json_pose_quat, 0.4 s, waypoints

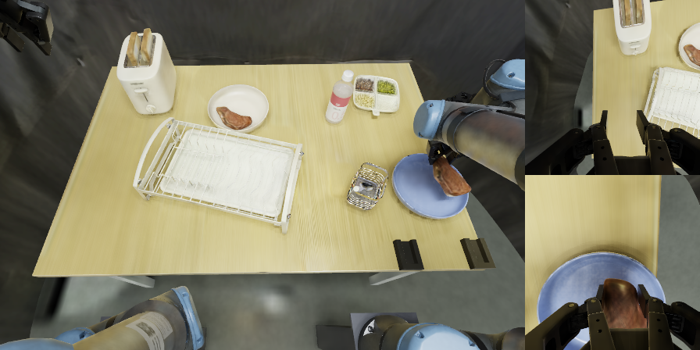R 473 -534 71, -1 -7 -100, -4 -100 7, 44. L 491 386 443, 27 17 -95, 0 -98 -18, 38. Camera 65 -11 745, 48 0 -88, -1 -100 0
{"right": {"position": [0.473, -0.534, 0.071], "rotation": [0.035, 0.999, -0.021, -0.003], "gripper": 0.044}, "left": {"position": [0.491, 0.386, 0.443], "rotation": [0.090, -0.986, 0.010, -0.137], "gripper": 0.038}}

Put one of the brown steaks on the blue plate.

{"right": {"position": [0.474, -0.534, 0.037], "gripper": 0.004}}
